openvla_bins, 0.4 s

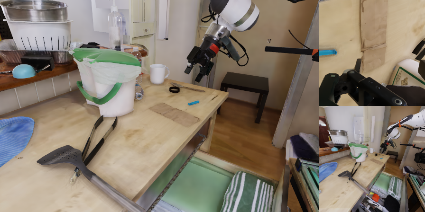R 128 -111 824, -50 86 8, -58 -27 -77, 88. Camera 401, 3 -90 -44

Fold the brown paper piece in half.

done
